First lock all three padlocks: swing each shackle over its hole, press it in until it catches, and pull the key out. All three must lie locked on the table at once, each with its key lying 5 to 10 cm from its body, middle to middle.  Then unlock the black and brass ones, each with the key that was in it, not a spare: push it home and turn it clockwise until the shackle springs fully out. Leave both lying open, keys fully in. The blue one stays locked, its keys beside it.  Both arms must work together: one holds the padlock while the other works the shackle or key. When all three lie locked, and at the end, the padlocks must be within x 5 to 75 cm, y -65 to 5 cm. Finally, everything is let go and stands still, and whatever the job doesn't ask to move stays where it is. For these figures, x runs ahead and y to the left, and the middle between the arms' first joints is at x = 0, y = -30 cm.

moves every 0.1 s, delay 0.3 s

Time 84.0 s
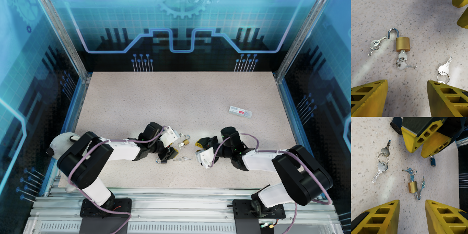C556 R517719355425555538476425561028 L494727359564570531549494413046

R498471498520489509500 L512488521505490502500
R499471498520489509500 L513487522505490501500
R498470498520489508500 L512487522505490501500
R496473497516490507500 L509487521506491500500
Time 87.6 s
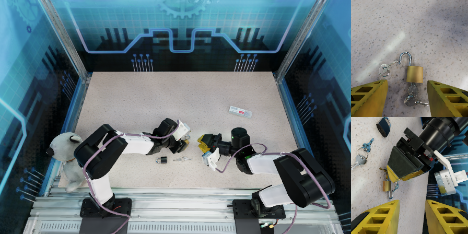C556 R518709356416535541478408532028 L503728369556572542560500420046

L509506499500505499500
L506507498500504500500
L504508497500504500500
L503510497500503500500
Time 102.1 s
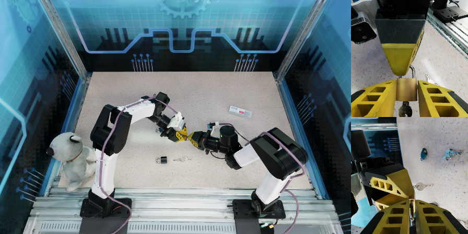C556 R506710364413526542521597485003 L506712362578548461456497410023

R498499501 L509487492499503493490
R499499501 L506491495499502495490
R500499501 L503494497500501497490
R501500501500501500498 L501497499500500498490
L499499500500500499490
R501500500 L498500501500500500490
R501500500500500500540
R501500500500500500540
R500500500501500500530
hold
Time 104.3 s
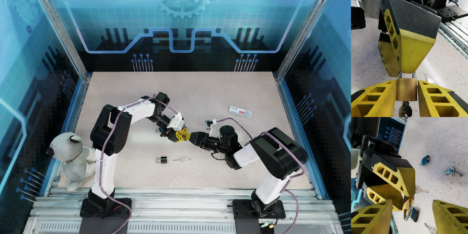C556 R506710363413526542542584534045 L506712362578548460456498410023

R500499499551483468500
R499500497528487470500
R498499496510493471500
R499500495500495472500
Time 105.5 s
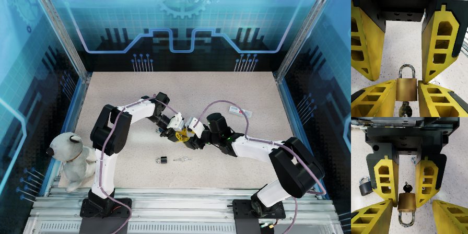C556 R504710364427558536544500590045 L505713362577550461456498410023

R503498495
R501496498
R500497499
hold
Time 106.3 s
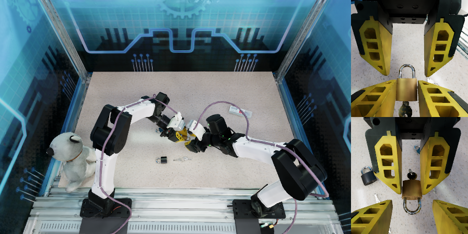C556 R506712361431564534544501590045 L506712362578548460456498410023

R499498501500500500460
R499499501500500500476
R499499501500500500482
R499499501500500500482
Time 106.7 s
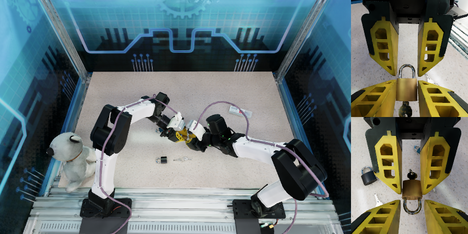C556 R506712361431564534544501590022 L506712362578548460456498410023

R499499501500500500482
L500501501500499501514
L500501501500499501513
L500501501500499501512
hold
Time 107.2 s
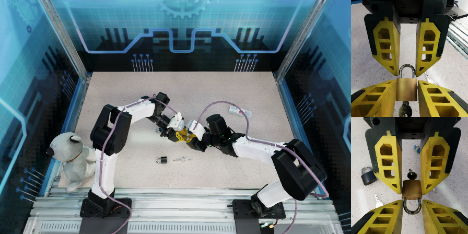C556 R506712361431564534544501590020 L506712362578548460456498410024

hold
hold
L495501502502500504500
L491502504504500506500
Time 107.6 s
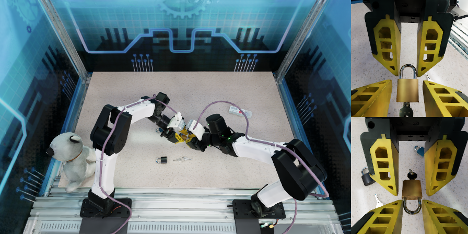C556 R506712361431564534544501590020 L506712362579548461456498410035

L489502505505500508500
L490500504504501507500
L489498505504501507500
L489496506505501507500
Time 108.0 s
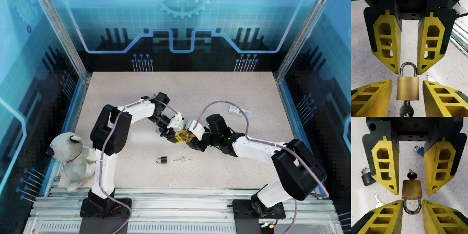C556 R506712361431564534544501590020 L506713362578549461457498410035

L488495508506500507500
L487495509506500507500
L489493508505500506500
L492490507505501504500
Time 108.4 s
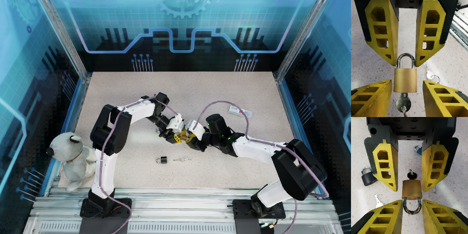C556 R506712361431564534544501590020 L503715363574555462456497410035

L494489506504501502500
L496488505504501501500
L496488505503501501500
L496488505503500501500
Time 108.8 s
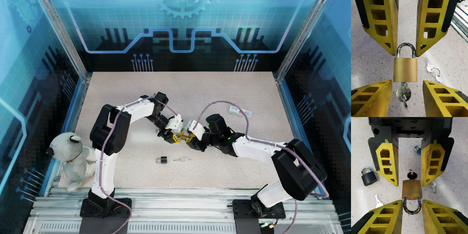C556 R506712361431564534544501590020 L501717364572559463457497410035

L497489504
L497493502
L499496500
hold
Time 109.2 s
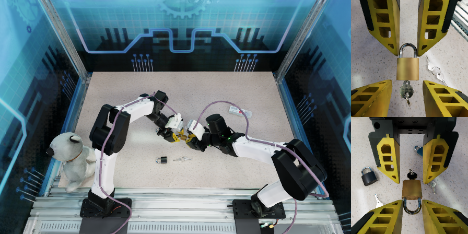C556 R506712361431564534544501590020 L501715365571561464456498410035

hold
hold
hold
L501500501500500500495
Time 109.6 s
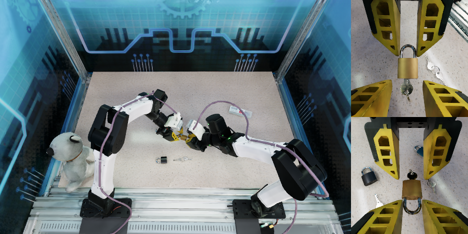C556 R506712361431564534544501590020 L500714365571561465456499410035

L500500501500500500495
L500500501500500500494
L500501500500500500494
L500501500500500500494
L500501500500500500494
L500501500500500500494
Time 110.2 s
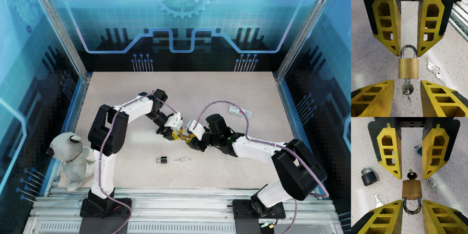C556 R506712361431564534544501590020 L500714365571561465456499410028

L500501500500500500494
L500501500500500500494
L500501500500500500494
L500501500500500500494
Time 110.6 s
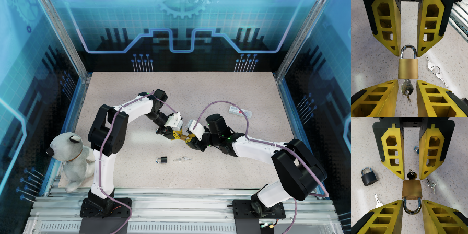C556 R506712361431564534544501590020 L500714365571561465456499410020

L500501500500500500495
L500501500500500500495
L500501500500500500495
L493505504500500502507
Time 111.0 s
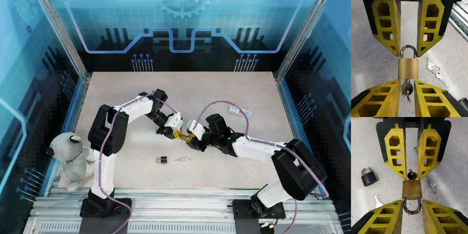C556 R506712361431564534544501590020 L500714365571561465456499410014

L486509508501499503500
L486509508501499504500
L483512509500499505500
R501501498 L484513508500499504500
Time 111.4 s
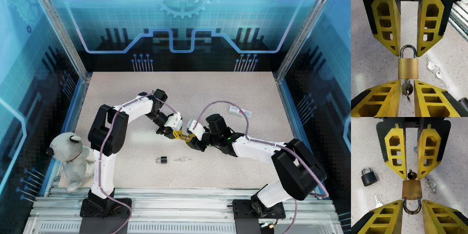C556 R506712361430563534544500590020 L500714365571561465456500410014

R501501498 L486513506500500504500
R501501498 L489513503498500503500
R501501498 L491512501497501502500
R500501498 L492512500496501501500
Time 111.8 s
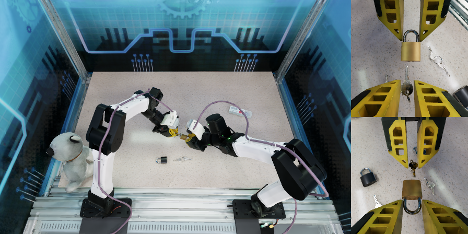C556 R506711361431563534544500590020 L495715369570564469458502409014

R500501498 L491512501496501501500
R500501498 L493513499495501501500
R501501498 L493512498494502499500
R501501498 L493511497493502497500
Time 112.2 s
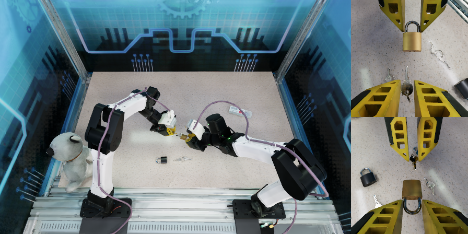C556 R506711361431563534544500590020 L493715370570565470458503409014

R501501498 L494510497493502497500
R501501498 L497509496493502497500
R501501498 L501508495493501497500
R500501498 L503507494493501497500
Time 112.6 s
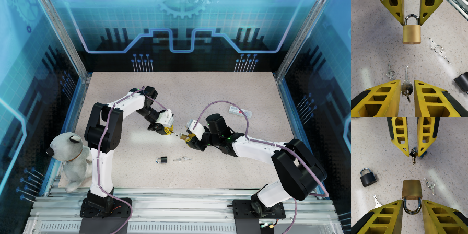C556 R506711361431563534544500590020 L490715372570565470457504410014

R500501498 L503508494492501498500
L503508494492500498500
L503507495494500498500
L502504495496500499500
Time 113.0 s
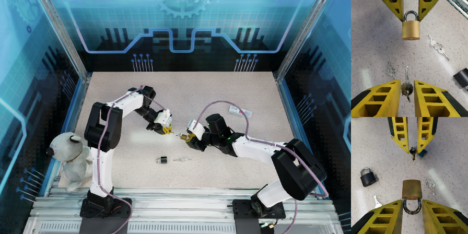C556 R506712361431563534544500590020 L489715372570564469456504410014

L501501497
L500501497
L500502498
L500502499
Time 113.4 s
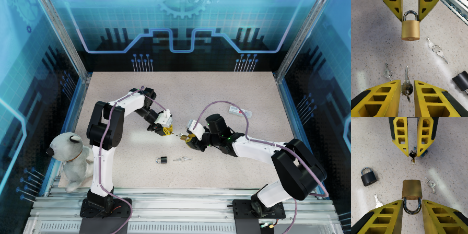C556 R506712361431564534544501590020 L490717371571562466456501410014

L500502499
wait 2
R509507505502500504490 L508505506500500502500
R518515509503500507490 L517509513501500503500
R525522510505500509490 L524515512502500505500
R524520513508500511490 L528518507503500506500
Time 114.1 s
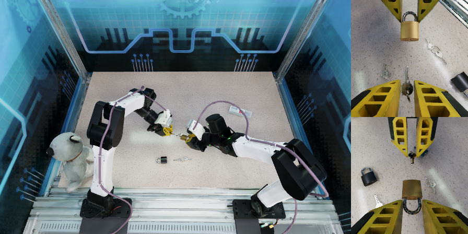C556 R506712361431564534544501590020 L490717371571561465456500410014

R519516508511498513490 L528522501504499507500
R516512504513498514490 L527525502506499507500
R516510500513497512490 L525529502506498506500
R516508500512497509490 L523533499505497505500
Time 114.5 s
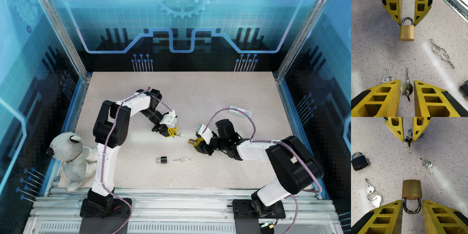C556 R515721361429562533547506588020 L494721371569562462455496411014

R509498505512497507490 L515527501505497504500
R510496504512497505490 L516522502505497503500
R512496501511497504490 L519514504506498502500
R516501497508498502490 L521512502506498501500
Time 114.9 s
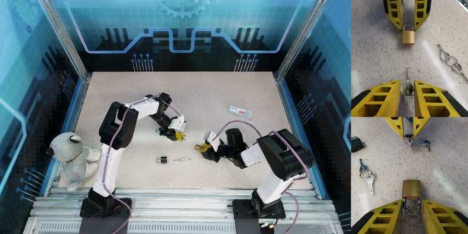C556 R522730357425556535547509588020 L502726369567564462454495411014

R511501498506498501490 L516511501505498502500
R508500498506498501490 L514510501505498502500
R508499498505498501490 L511509503505498502500
R510501497504498501490 L511508503505498502500
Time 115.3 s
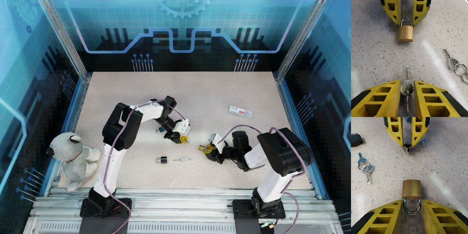C556 R527731357423552537547506588020 L507730367566565463455495411014

R510501497504498501490 L511508502505498502500
R509501497504498501490 L511508502504499502500
R508502495503498501490 L511508502504499501500
R508502496503499501490 L511507503505499501500
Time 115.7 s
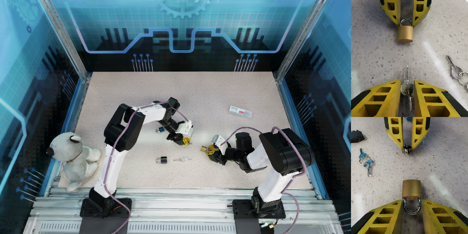C556 R529732356423551538546504589020 L510731365566566463455495411014

R506501496 L511506504505498501500
R504501498 L509506505505498501500
R503501499 L506506506505498501500
R502501500 L504506506505499501500
